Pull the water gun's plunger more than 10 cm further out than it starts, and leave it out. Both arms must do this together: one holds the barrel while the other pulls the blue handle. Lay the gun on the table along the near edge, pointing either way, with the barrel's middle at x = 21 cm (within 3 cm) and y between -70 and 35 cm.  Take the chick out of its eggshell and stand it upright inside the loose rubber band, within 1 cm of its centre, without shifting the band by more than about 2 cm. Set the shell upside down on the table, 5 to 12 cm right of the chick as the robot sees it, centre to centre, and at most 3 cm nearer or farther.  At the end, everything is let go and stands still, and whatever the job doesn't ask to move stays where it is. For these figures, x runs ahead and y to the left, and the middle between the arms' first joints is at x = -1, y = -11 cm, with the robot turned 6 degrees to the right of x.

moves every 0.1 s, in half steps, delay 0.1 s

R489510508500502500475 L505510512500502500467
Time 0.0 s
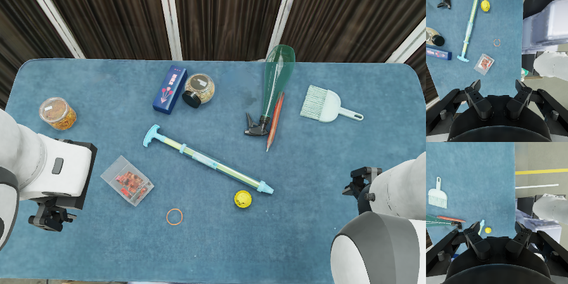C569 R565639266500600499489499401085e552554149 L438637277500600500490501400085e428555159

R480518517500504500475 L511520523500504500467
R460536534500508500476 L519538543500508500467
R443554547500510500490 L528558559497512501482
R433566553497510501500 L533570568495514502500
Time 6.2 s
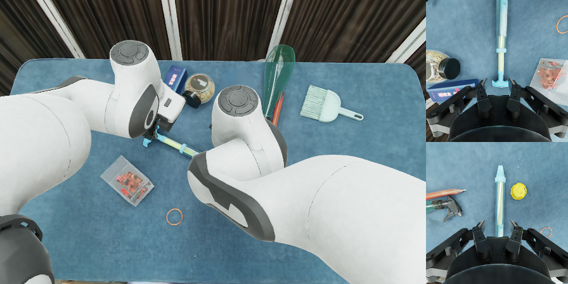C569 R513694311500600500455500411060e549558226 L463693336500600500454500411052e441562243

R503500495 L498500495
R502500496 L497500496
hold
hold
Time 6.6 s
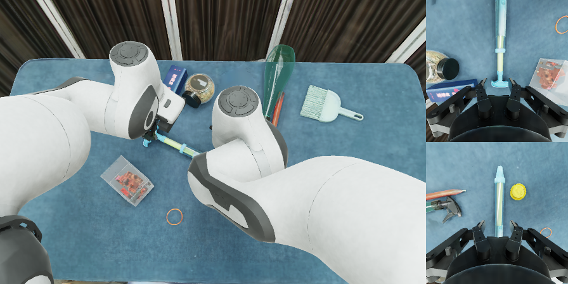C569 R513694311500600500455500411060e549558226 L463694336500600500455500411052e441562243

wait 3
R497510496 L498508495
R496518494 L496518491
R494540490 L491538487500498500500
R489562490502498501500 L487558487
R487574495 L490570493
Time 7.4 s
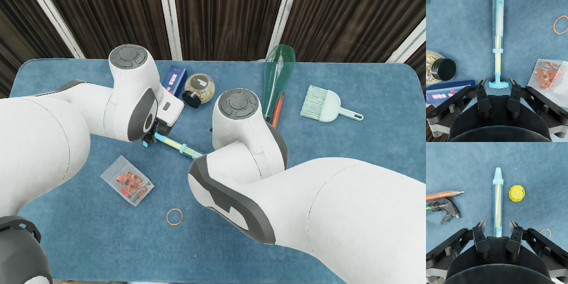C569 R513695309501600499455499411060e548558226 L462695334500600499455499411052e441562243

R486584502 L493578501
R487576509 L498570508
R488562514 L502558514
R491544518 L503542517
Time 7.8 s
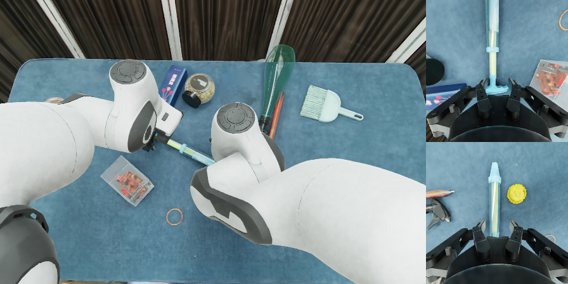C569 R513703306500600499456499410060e548561230 L461703331500600499455499410052e441564246

R490530520 L502528519
R489522521 L503518520
R489518521 L503514521
R489518521 L503514521
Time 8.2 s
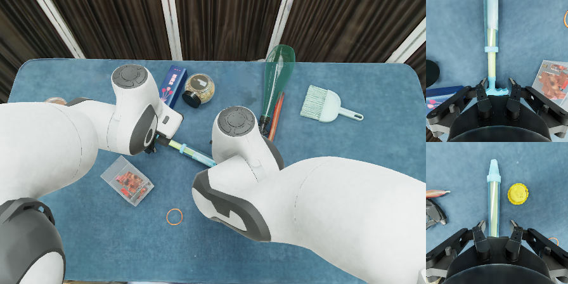C569 R513705306500600499456499410060e548562231 L461706331500600499455499411052e442565247

R489518521 L502516519
R488518519 L502514514
R491516513 L504512511
R495512509500500500460 L504506506500498500460
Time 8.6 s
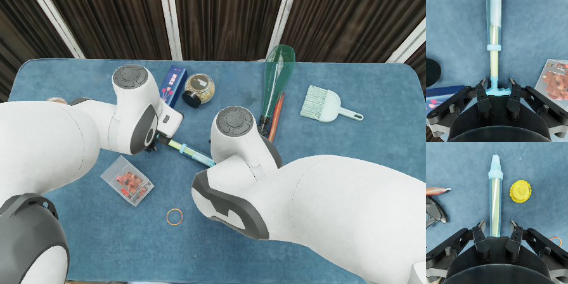C569 R512707308500600500456500410060e547563233 L461707333500600500455500411052e442566249

R497506505500500500460 L503500504500498500460
R501500503500500500460 L502496501500498500460
R503494499500500500460 L501494498500498500463
R502494496500500500470 L500494496500498500478
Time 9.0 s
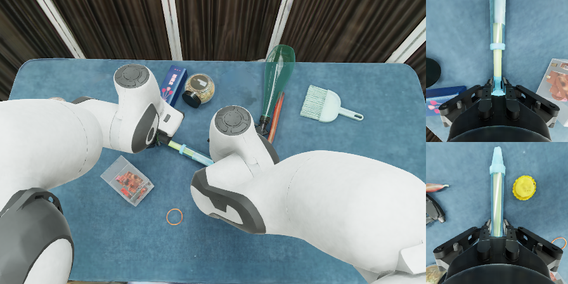C569 R511709309500600500456500410028e547565235 L461708334500600500455500411020e442567250

R502494496500500500474 L501496494498498499482
R502494496500500500474 L501496494498498499482
R502494496500500500474 L501496494498498499482
R502494496 L501496494
R502494496 L501496494
R502494496 L501496494
R503494495 L501496494
R503480495 L501482494
R502464496 L501466494
R503430495 L500432496
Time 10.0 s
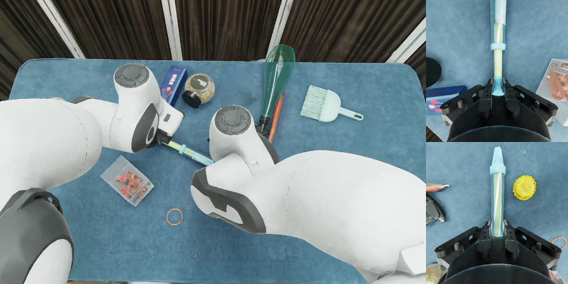C569 R512708309500600500456500410026e547564234 L461708334500600500456500410018e442567249

R501400494 L501402494
R500398491 L501402494
R501408489 L500410491
R503442486 L501444489
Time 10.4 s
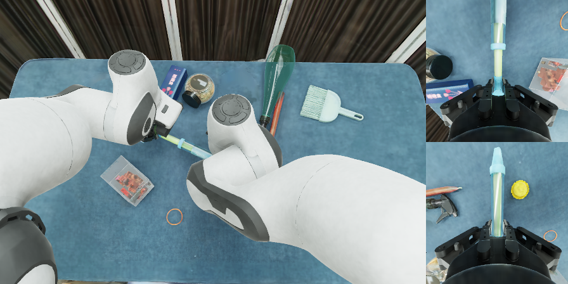C569 R511697310502600501456502410026e547560228 L461696335499600500456500410018e441563244

R502474483 L502476487
R502498483496500504490 L503498486
R502506483496500504490 L503508486
R503506486496500504490 L502508487
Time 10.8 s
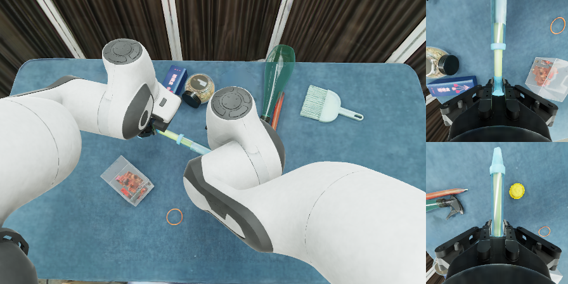C569 R511691310502600502456503410026e548557224 L461690334499600500456500410018e440560240

R501504489496500504490 L502504492
R501502494496500504490
hold
L498498504
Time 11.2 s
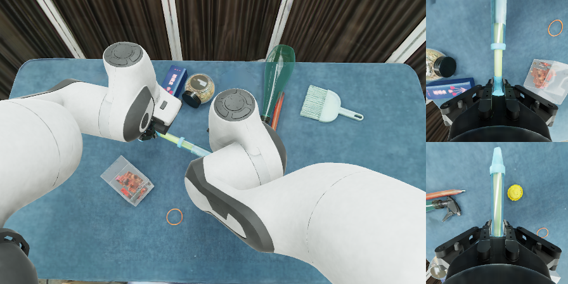C569 R512692309501600500456501410026e548557224 L461692333500600499457499410018e440560240

R496498500 L497498505
R496498500 L496498504
L497498505
L498498504
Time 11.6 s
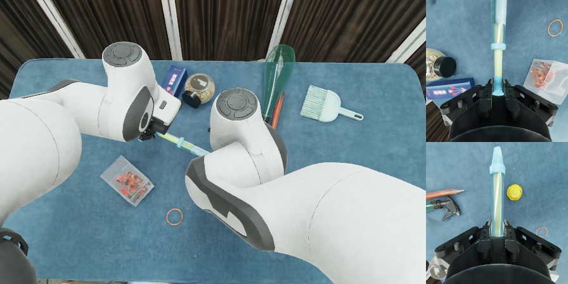C569 R512692308500600500456500410026e548557224 L461692333500600498457499410018e440560240

L500498504
L500498504
hold
hold
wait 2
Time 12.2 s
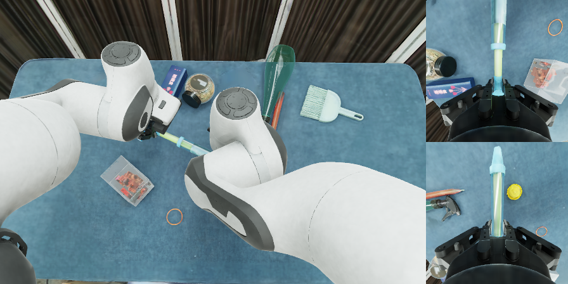C569 R512691309500600500456500410026e548557224 L461691333500600499456499410018e440560240

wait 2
R513502491 L512500490
R526502484500496500490 L523500480502498501490
R550502467500492500490 L543500459502494501490
R571500453500490500490 L562500440500492500490
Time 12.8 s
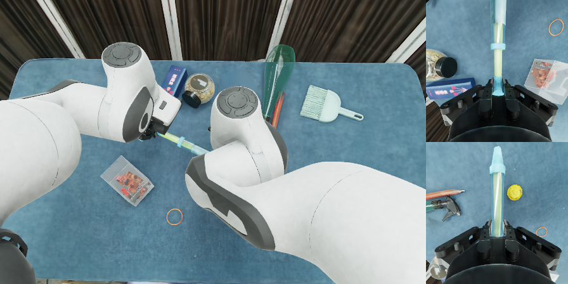C569 R513691309500600499456499410026e549557223 L462692333501600499456500410018e440559240

R579500446502490501490 L568496431499490502490
R584498440504490500490 L569494425501488503490
R585498438506488501490 L563490424501488503490
R586498436506488501490 L559492424501486503490
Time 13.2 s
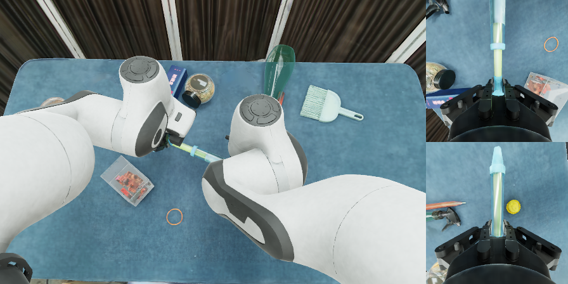C569 R522692304500600497460498409026e551554220 L470692326501600499459500409018e442558237

R589498435506488501490 L550492424501486503490
R593498435504486500490 L543492428501486503490
R595498436504486500490 L535492430501486503490
R598498435504486500490 L528494431501486503490
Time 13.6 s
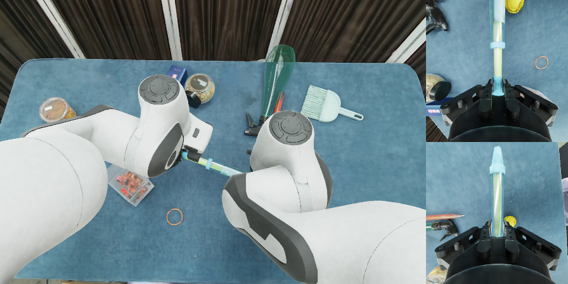C569 R533692296500600498465498407026e553551212 L480692316501600499464500407018e444555232

R598498435504488500490 L523494433501486503490
R598498435507488499490 L521494432501486503490
R598498435507488499490 L519494431501486503490
R598498435507488499490 L518494429501486503490
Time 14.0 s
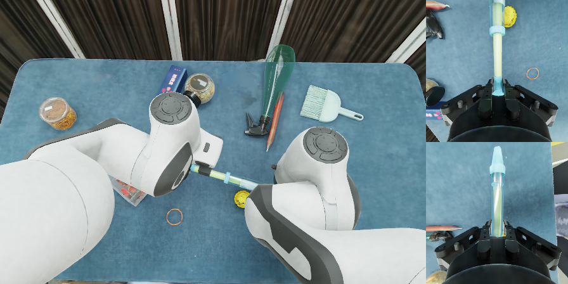C569 R546692288499600497470497405026e554549206 L485692306501600499469500405018e445553227

R597498437505488498490 L516492428501484503490
R597498437505488498490 L516492425501484503490
R597498437505488498490 L515492422499484502490
R595498436507488499490 L515492422499484502490
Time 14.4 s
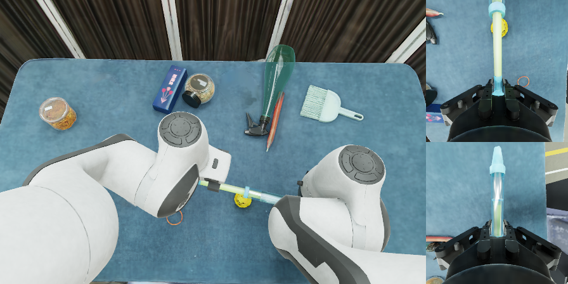C569 R560692279500600497476497403026e556547199 L490692296501600500475500403018e445551222

R595498436507488499490 L517492419499484502490
R594498438507488499490 L519492418501484503490
R593496440507488499490 L523492415501484503490
R593496440507486499490 L526492412501484503490
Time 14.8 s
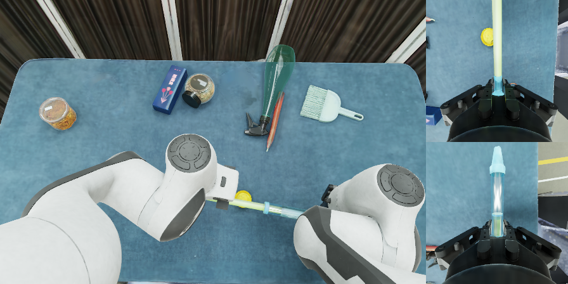C569 R573692271499600497482497402026e557546193 L494692285501600500480500402018e445550216

R595496441506486496490 L532492411499484502490
R594496442506486496490 L532494411499484502490
R595496445507486495490 L539496410499484502490
R594498447507486495490 L541498411501484503490
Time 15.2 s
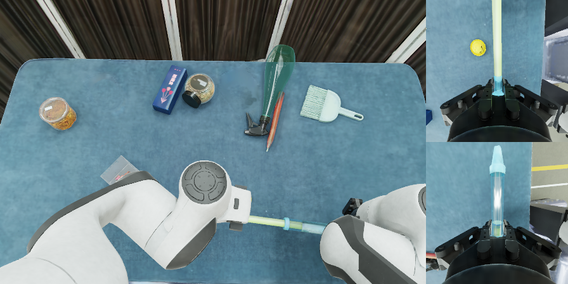C569 R583692263497600497486497401026e559546189 L499692275501600500484500401018e445548211

R592498446507486495490 L546498409501484503490
R572498460507490495490 L532500429499486502490
R565508464505490494490 L532510433499486502490
R564520467505490494490 L533522436499486502490
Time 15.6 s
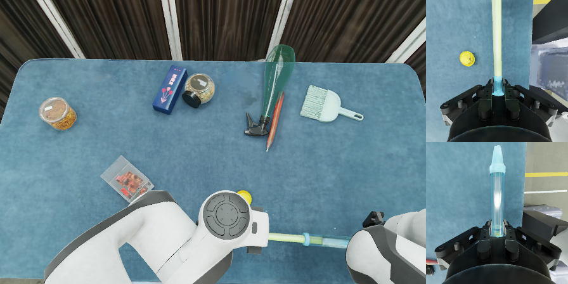C569 R596692255497600497492497400026e561546186 L508692262501600500490500400018e446548207

R566530466505488494490 L537532431498484504490
R560530470505490494490 L531532439498486504490
R553544475504492493490 L526546448497488505490
R547550483504494493490 L518554460497490505490
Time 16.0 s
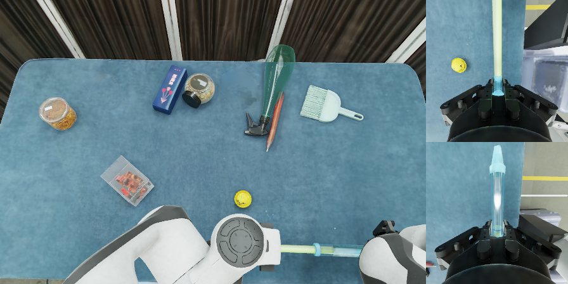C569 R602694251497600499496499400026e562546187 L514693254503600501495501400018e448548207

R541554489502494492490 L514558469497490505490
R539552490501494494490 L510556471497492505490
R533546492501494494490 L505548476496492507490
R530540497502496496490 L502542483496494507490
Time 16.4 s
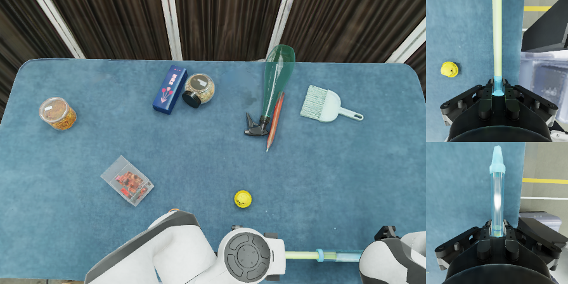C569 R605699248498600499499499400026e565547192 L516699250503600501497501400018e451550210

R527536500 L501536489497494505490
R527534505 L500534496497494505490
R526532506503498495490 L501536498497494505490
R525528508503498495490 L499532497497494505490
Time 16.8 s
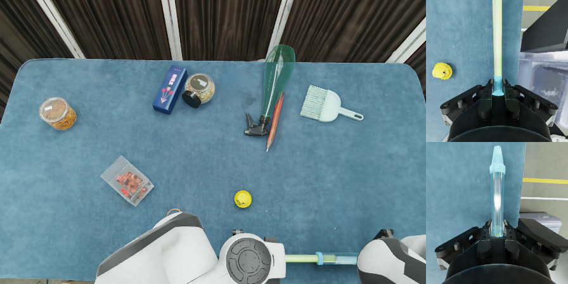C569 R606703247497600499499499400026e568548196 L517702248503600501498501400018e454551213

R524526510503498495490 L500532500497494505490
R521526511501498494490 L500532500497494505490
R521522513501496494490 L500528500497494505490
R520518514501496494490 L500524500497494505490
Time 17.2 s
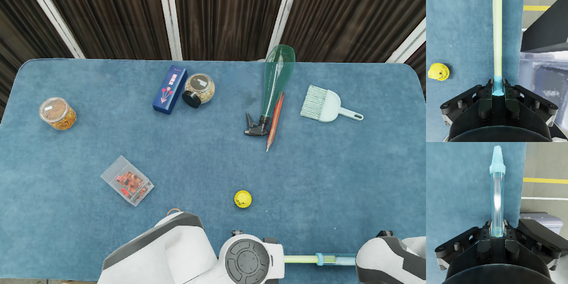C569 R606705247497600499499499400026e569548199 L517704248503600501497501400018e455551215

R518516514503498495490 L499520502498494508490
R519514512503498495490 L499518502499496506490
R519514512503498495490 L499518502499496506490
R519512512503498495490 L500518500496496507490
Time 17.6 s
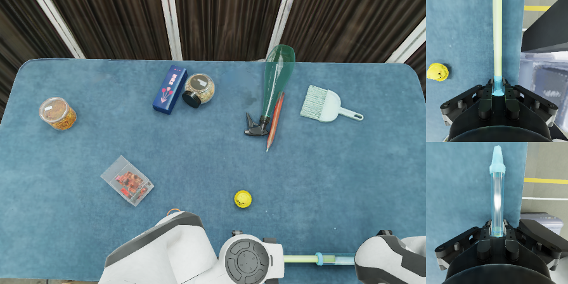C569 R606706247497600499499499400026e569549201 L517705248503600501498501400018e455552216

R517512511501498494490 L500518500497496505490
R513510509 L498514499497496505490
R509506505 L496510500497498505490
R506502501 L494504499
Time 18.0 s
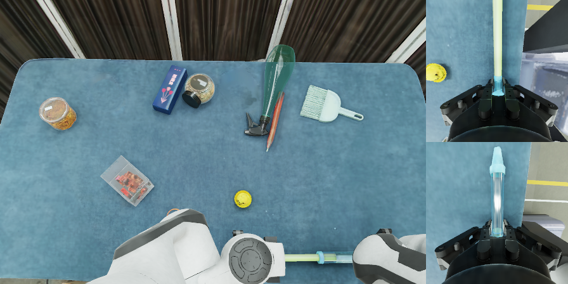C569 R608707248499600500500500400026e570550203 L517707248502600500499500400018e457553218

R504496500 L496498500
R503494499 L496494500
R501492498 L498494499
R500492500 L498494499
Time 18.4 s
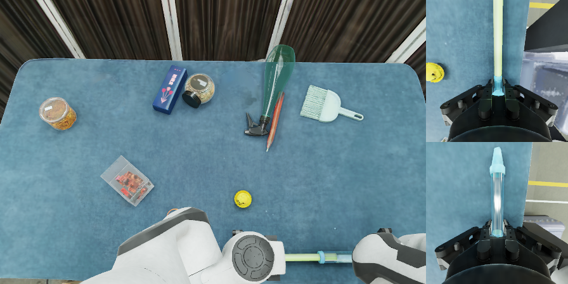C569 R609708248500600499500499400026e571550205 L517708248500600499500499400018e458554219

R497494501 L498494499
R496494500 L498494499
R496494500 L498494499
R496494500 L498494499
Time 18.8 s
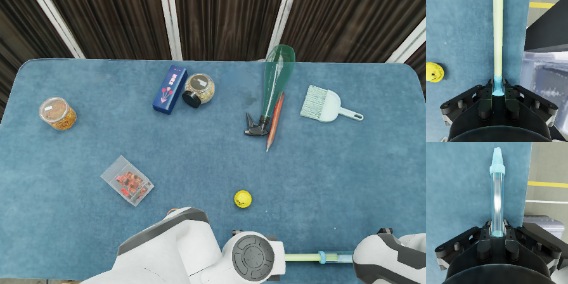C569 R609708248500600499500499400026e571550205 L517708248500600499500499400018e458554219

R496494500 L498494499
R496494500 L498494499
R496494500 L498494499
R495496497 L498494499
R495496497 L497496496
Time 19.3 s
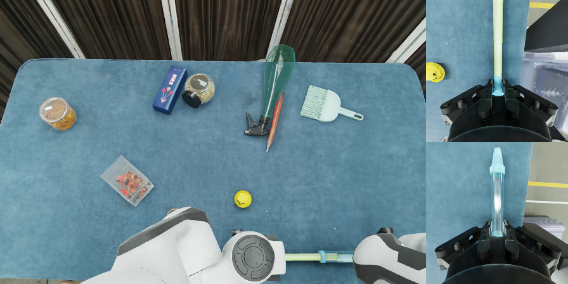C569 R609707249501600500500500400026e571550204 L517707248500600499500499400018e457553218

R495498497 L497498496
R494500495 L498500495
R496502496 L498502495
R497502496 L500502496
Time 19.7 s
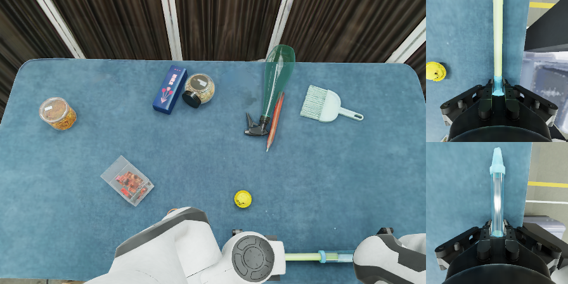C569 R609707249501600500500500400026e570550204 L517707249500600500500500400018e457553218

hold
hold
hold
R500500500499500502530 L503502499501500498529
R500500500499500502530 L503502499501500498529
